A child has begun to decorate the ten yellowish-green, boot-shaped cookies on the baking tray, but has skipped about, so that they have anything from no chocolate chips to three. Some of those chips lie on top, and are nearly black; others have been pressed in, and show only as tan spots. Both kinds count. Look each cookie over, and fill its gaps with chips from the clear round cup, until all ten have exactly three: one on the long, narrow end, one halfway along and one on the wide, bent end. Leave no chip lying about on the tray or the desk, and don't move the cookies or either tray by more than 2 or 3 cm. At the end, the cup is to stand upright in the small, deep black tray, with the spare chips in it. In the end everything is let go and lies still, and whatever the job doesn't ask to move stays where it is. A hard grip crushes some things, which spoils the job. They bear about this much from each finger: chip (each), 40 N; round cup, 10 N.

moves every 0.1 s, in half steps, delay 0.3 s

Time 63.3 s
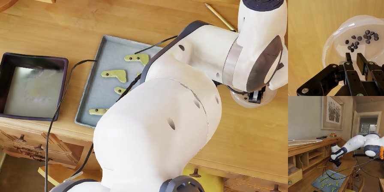C569 R580709332526595485531506595013e500600249

R492504500
R490502501
R492502500
R492500500
R494504500
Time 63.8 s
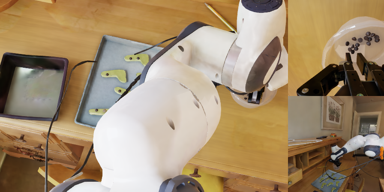C569 R579710332526595485531506595013e500601249

R494506500
R494506500
R496504499
R496504499
R496502499
R496502499
R498502499
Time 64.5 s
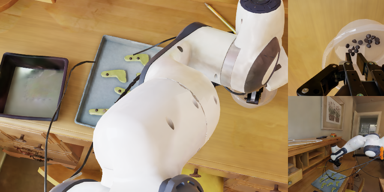C569 R578711332526596486531506595013e500601249

R498502499
R498502499
R498502499
R498502499
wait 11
R499500496498500499487
R499500496498500499487
R499500496498500499490
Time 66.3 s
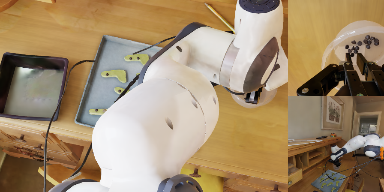C569 R578711332526596486532506595011e500601250

R501500496498500499494
R503500495498500501494
R503500495498500501494
R503500495
R503500495
R503500495
R503500495
R503500495
R503500495
R503484495
R501468498
R499434498
R497400503
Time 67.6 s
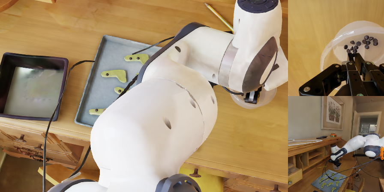C569 R578711332526595485532506595006e499600249

R467392509502486501494
R437396514503474503494
R422424512504450505494
R421448508504432507494
R429466508506418507494
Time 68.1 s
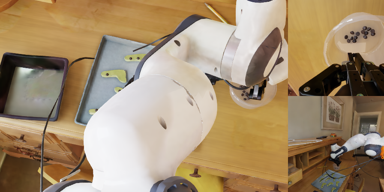C569 R577701332528595485529507595006e497596248

R435476504507414509494
R433478507505410511494
R431476507505410511494
R431472512505408511494
R431470514505408511494
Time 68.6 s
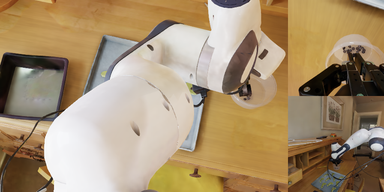C569 R565699334530595497485508599006e491585243

R434470515505408511494
R436468516507408510494
R438468518507408510494
R438466518507410510494
R441466519507410509494
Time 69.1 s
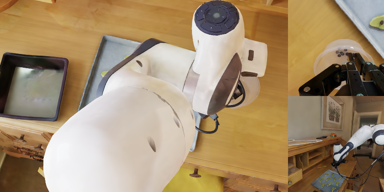C569 R552701335522597510435507576006e494578239

R441466519506410507494
R442468521506408507494
R443470520505408505494
R442474521507412504494
R439480520505414503494
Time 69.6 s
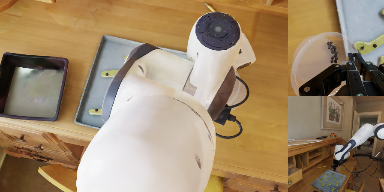C569 R540703336508598516405502531006e501573236

R447492517507438502494
R455504517506460500494
R478510517506478500494
R495512520508486498494
R509502524510492497494
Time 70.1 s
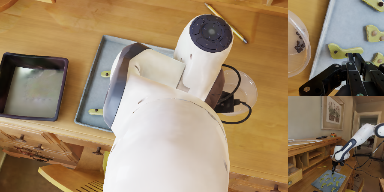C569 R527705337497599516401499487006e505573235

R516490527510494497494
R517480529510496497494
R515476531510496499494
R515476531510496499494
R515476531510496499494
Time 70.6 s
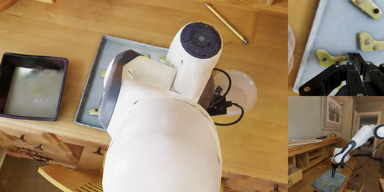C569 R524710335496599515401498483006e505575236

R514476527508496500494
R510482520506498498494
R503488512
R499494504
R496498499
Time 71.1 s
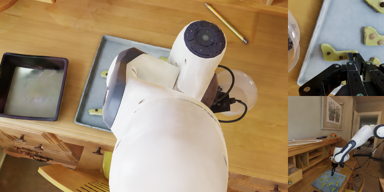C569 R527708339496598518402500482006e506575236

R497498497
R499500496
hold
hold
hold
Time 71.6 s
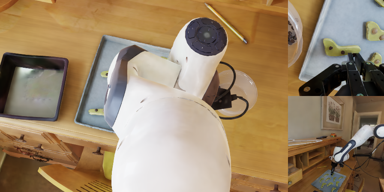C569 R526707339496598519402500481006e506575236

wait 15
R499504502
R499510504
R499512504
R499514504
R501514504
R502512506
R502512506500500500514
R502510508500500500507
R502492508500500500506
R502474508
R512436505496510499500
